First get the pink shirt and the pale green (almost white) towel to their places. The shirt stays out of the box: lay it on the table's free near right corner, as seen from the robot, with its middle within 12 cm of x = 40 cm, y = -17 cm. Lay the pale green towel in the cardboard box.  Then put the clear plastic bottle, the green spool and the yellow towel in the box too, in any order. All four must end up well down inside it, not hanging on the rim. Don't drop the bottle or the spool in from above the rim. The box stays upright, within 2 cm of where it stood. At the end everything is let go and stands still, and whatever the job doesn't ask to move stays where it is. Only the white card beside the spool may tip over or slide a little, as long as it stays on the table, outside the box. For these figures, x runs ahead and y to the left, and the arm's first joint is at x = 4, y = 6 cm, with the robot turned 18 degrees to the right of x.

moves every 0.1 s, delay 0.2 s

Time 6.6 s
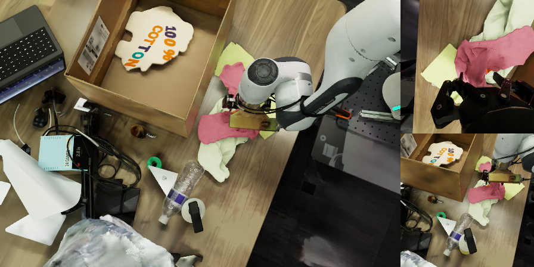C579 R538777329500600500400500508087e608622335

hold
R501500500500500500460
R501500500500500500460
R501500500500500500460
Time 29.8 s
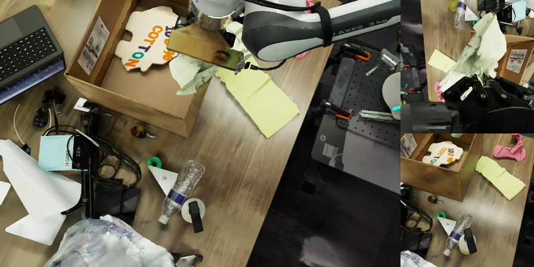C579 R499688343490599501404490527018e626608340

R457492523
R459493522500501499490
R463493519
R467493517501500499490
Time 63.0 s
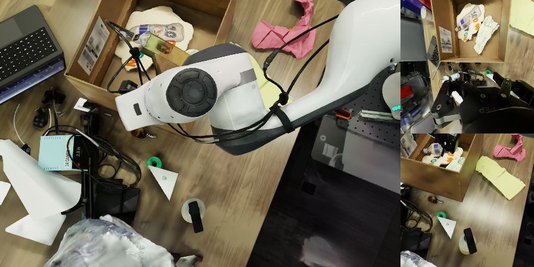C579 R469694311467592522585539466087e606626328

hold
R502501499
R502501499
R498514493500499499500e496505497
R491547477501496499500e484523488
R483594456502493498500e470548476
R479638435504490498500e460575464
R479614446503492500500e467566468
R483623444504491502500e470578465
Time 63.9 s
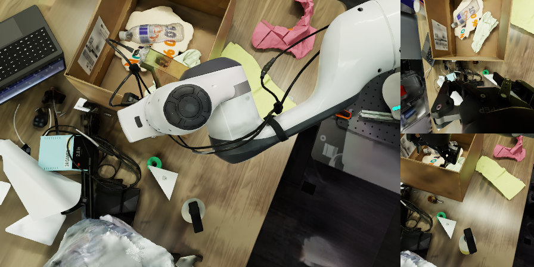C579 R470702307469593522587537468087e604628327

R487611451505491504500e478575467
R490588460504493504500e485564473
R489554474504496505500e492545481
R486521487503498506500
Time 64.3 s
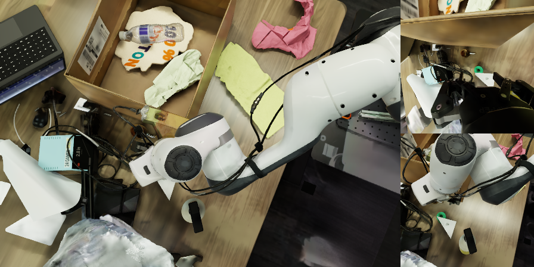C579 R470747288472594521592532479087e595650317

R484498496502499507500
R485489500501500506500
R488490500501500505500
R491494500502500505500
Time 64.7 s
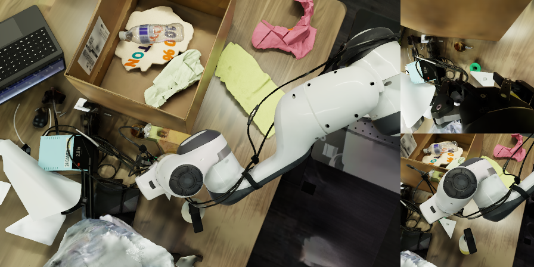C579 R470758283471593521593533482087e593659314

R494497500502500504500
R497500499
R500502498
R501502499
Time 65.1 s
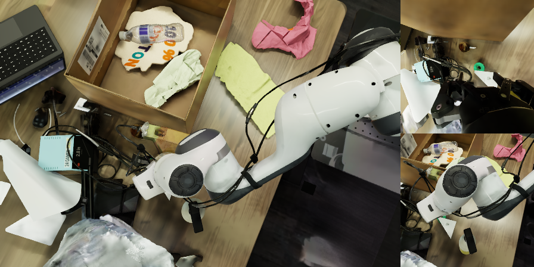C579 R467756283468592522592536483087e593659313

R501502500
hold
hold
hold
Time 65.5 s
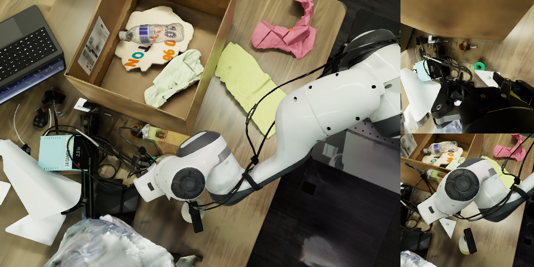C579 R467756282467592523591537483087e593660313

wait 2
R499514503501498499487
R498529506504495499487
R496535507504494498489
R494543507505492498500
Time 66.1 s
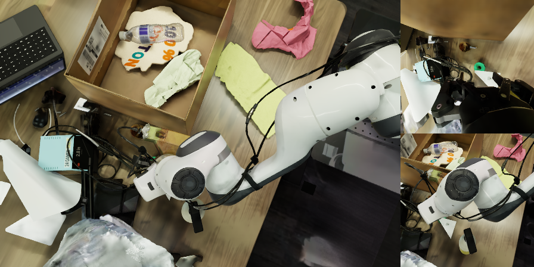C579 R467757283467591523591537483080e593661313

R491541505505492499500
R489535504505492499500
R488530502503494500500
R489524501502495500500
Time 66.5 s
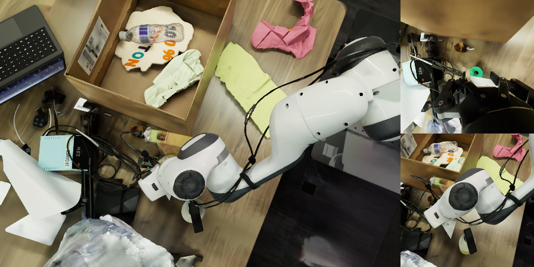C579 R468770285468591526593536490074e591667312

R490519500501497501500
R491511500
R491509500
R492507500
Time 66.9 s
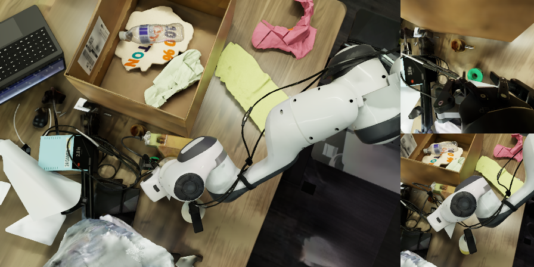C579 R467778286467590527593536493074e591675312

R493508500
R494509500
R494510501
R494510501
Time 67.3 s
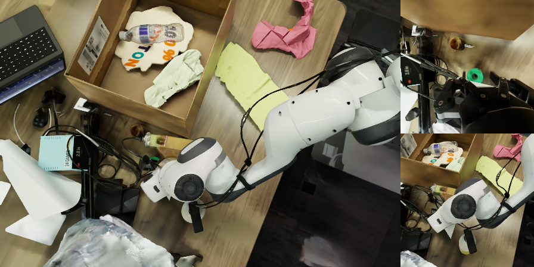C579 R467780286467590528593537494074e591678312

R494507501
R494504501
R494502501
R495501501
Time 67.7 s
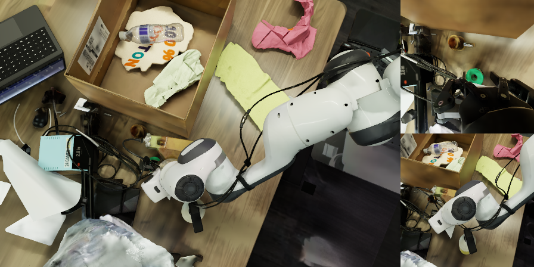C579 R466782286466590528593537494074e591681312

R495500502
R496500502
R497500502
hold
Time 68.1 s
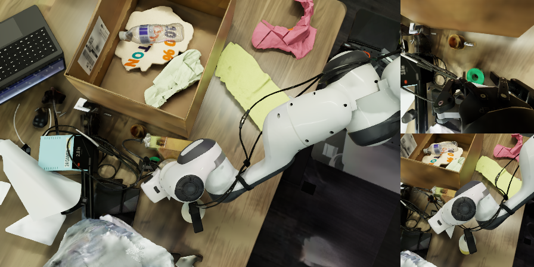C579 R466783285465590527593537494074e591683312

hold
R503501499
R503501498
R503500498
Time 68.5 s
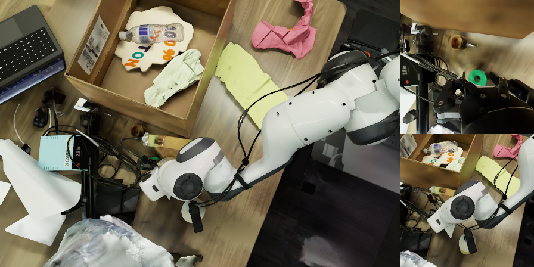C579 R464783286465590527592538495074e590684313

R502500499
hold
hold
hold
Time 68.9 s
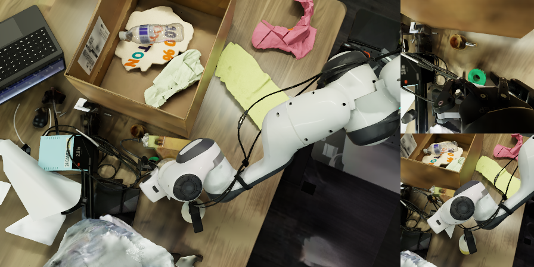C579 R465783286466590527593537495074e590684313

hold
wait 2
R501500500500500499460
R501500500500500499460
R500499500500500500460
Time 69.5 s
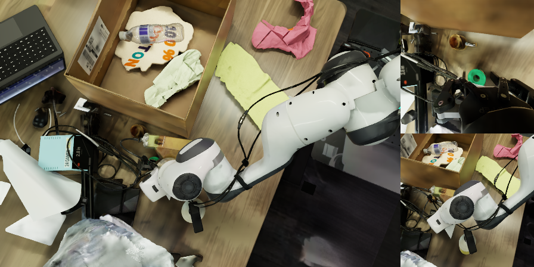C579 R465783286466590527593537495072e590684313

R500499500500500500460
R500500500500500500460
R500500500500500500460
R500500500500500500460
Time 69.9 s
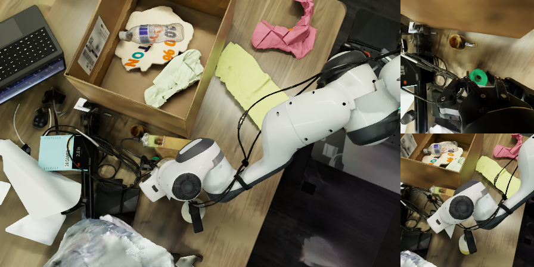C579 R465783286466590527593536495056e590684313

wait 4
R502498507502500499490
R504496514505501498490
R504480517506501498490
R504464519507501498490
R503444514506501499460
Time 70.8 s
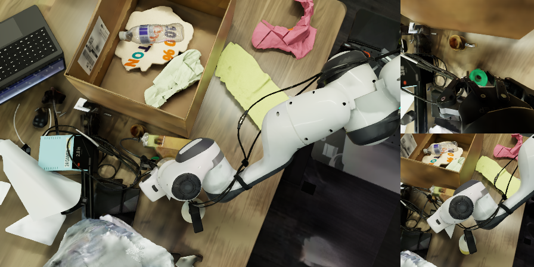C579 R465782287467590528593535495055e590683313

R503428510505501499460
R504417507503501499460
R507415505502501498490
R510417505497502497490
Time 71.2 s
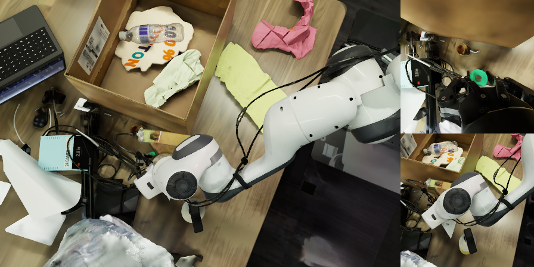C579 R464770289468590530594535495053e590676313

R513421505494504495490
R514424511490505493490
R515426517489505493490
R515429526488506493490
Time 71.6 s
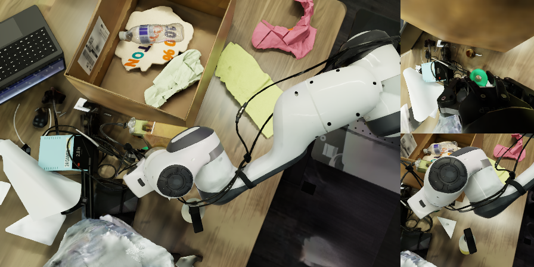C579 R463746289470591528594533491053e592661315

R517432532488506493490
R519437539488506492490
R521441543488506493490
R523446549489506493490
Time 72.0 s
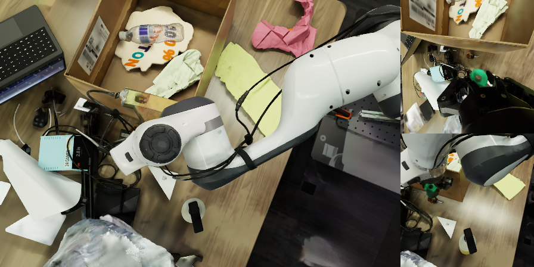C579 R465724296478596518595525482053e593650321

R524451553489506493490
R526455556490505493490
R526457557490505493490
R526459557490506493490
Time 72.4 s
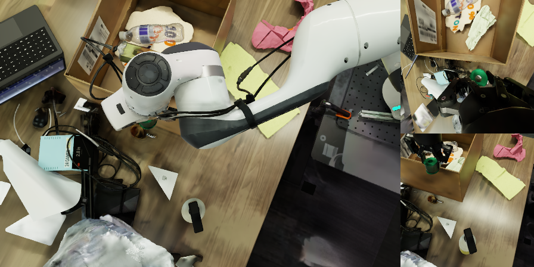C579 R467710309484598509595517475053e595641329

R526459557490506493490
R520471539493504495490
R513482521496503497490
R507492505
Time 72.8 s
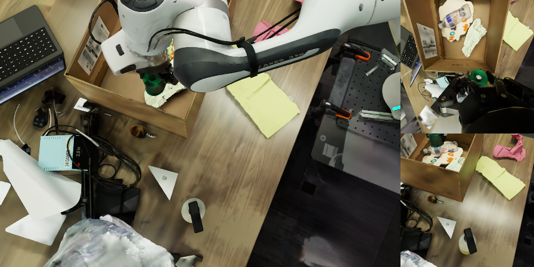C579 R473697326492600499595507469053e598634339

R503498497
R502500497
hold
hold
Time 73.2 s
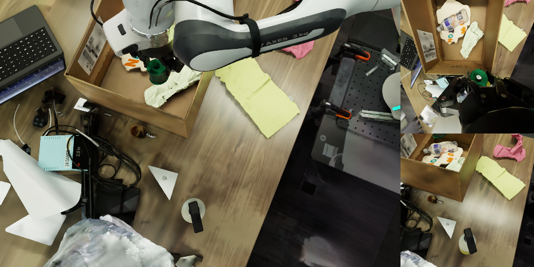C579 R476693332494600495595504468053e599632342

R501499502
R501499502
R501499502
R501499502
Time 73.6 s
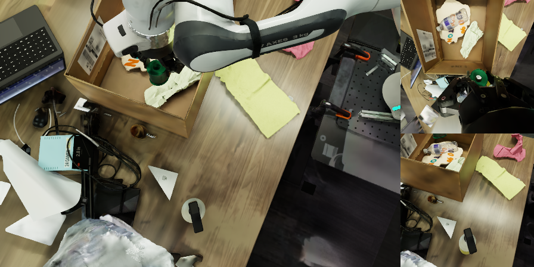C579 R476693331495600495594503467053e599632342

hold
hold
hold
hold
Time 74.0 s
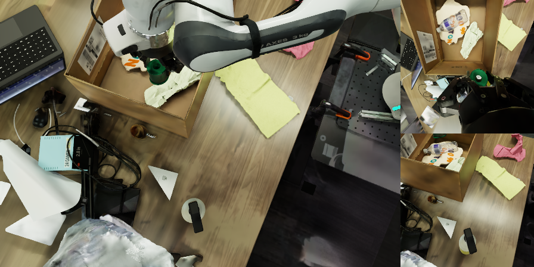C579 R476693332495600495594504466053e599632342

hold
hold
hold
hold
R499518507500500499490e497504502
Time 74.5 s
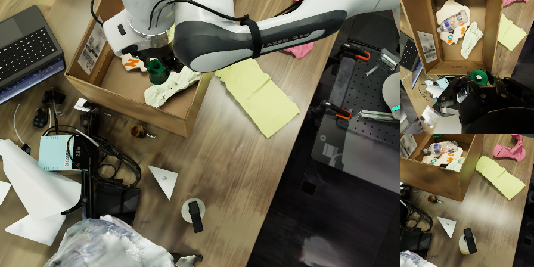C579 R476693332494600495594504466053e599632342

R497561526501500495490e487521507
R498619552501500490490e474544514
R494608545500499492490e474543513
R498645560499498491490e468563519
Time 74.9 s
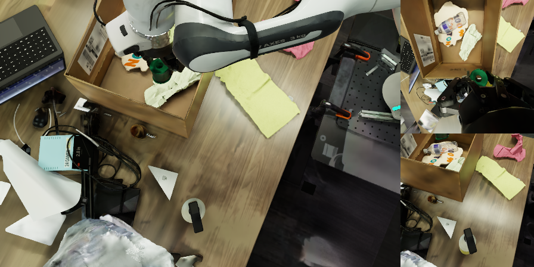C579 R478699335498600497594500465053e598634343

R495604540498497495490e476550514
R507623549498497493490e477560517
R516626551498497493490e480563518
R511595538498497496490e485550514
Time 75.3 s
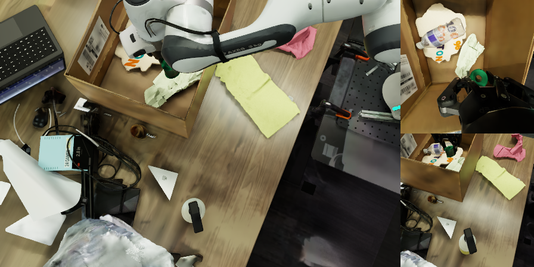C579 R481737352511599499593489464053e591646347

R508577529498497498490e489543512
R499541512498497500490e494528506
R492517502498498502490
R487504497498498503490
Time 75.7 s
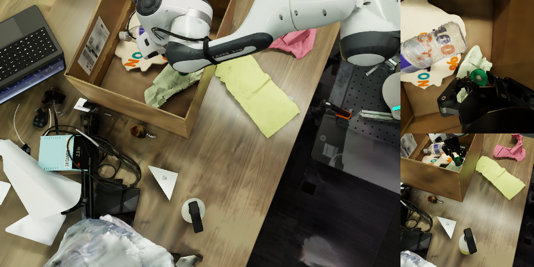C579 R489766366520598500592481464053e587658351

R486501496498498504490
R487502496498498503490
R489504496498498503490
R491505497498498502490
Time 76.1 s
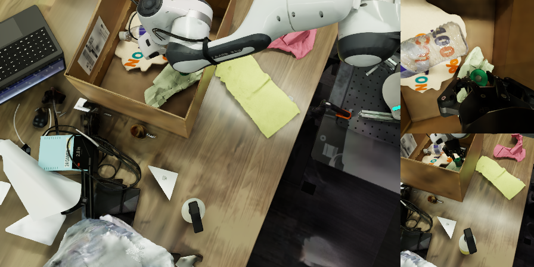C579 R488767366520598499592481464053e587660351

R493506498
R495506499
R497505500
R498502501
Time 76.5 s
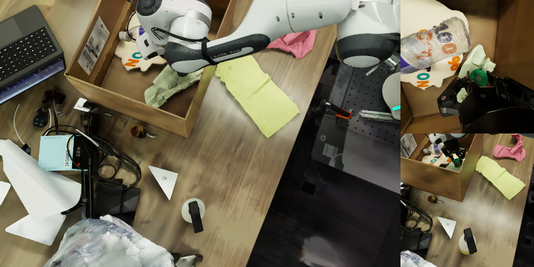C579 R487767365518598498592482466053e587661351

hold
R500498501
R501498501
R502498501
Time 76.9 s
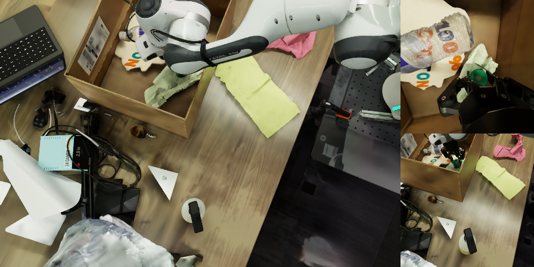C579 R486769365518598498593483467053e586663351

R502499500
R502499499
R502499498
R502499498
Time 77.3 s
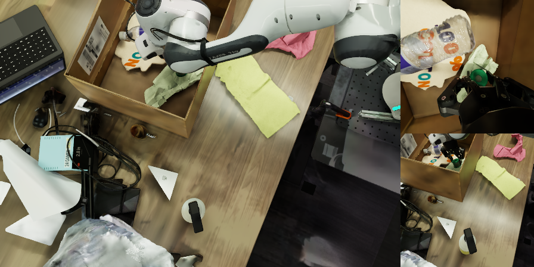C579 R485769366518598498593483466053e586663351

R502499499
R502499500
R502499500
R502499500
R502499500
R502499500
R502499500500500500514
R502499500500500500514
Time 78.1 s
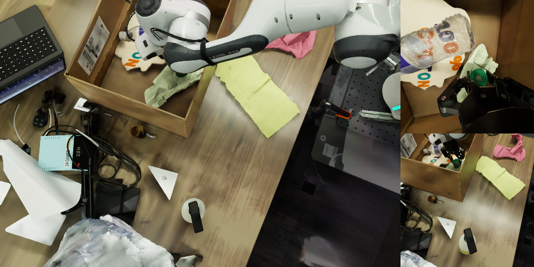C579 R485769365518598498593483466053e586663351

R502499500500500500514
R502499500500500500507
hold
hold
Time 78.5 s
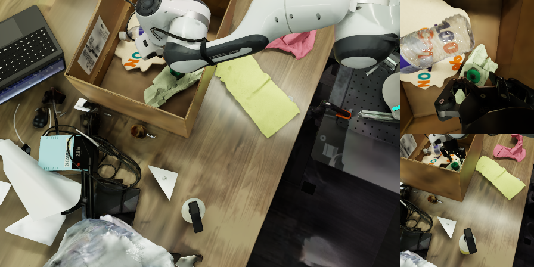C579 R486768365518598498593483466067e586663351

hold
hold
hold
R498501500
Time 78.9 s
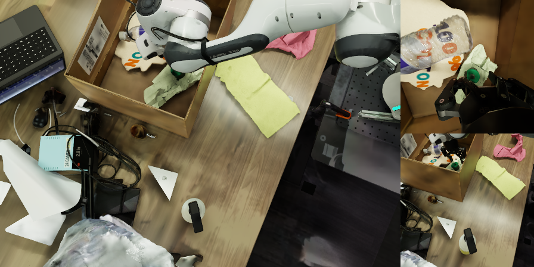C579 R486768365518598498592482466066e586662351

R498501500
R499476500
R500452500
R501430500501502500500
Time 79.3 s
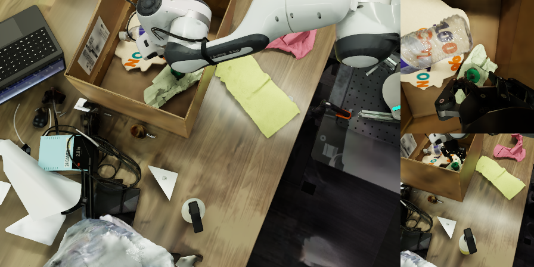C579 R486768365518598498593482466066e586662351

R506417500501504499500
R510413499502511499500
R512415499504519500500
R517419497505524500500
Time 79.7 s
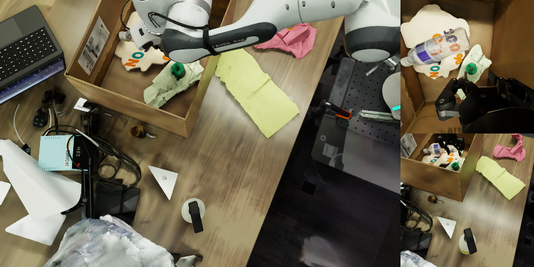C579 R484750365514599497593486465066e589653351

R521422495505527500500
R529426490504529500500
R535428488504530500500
R544433484504530500500
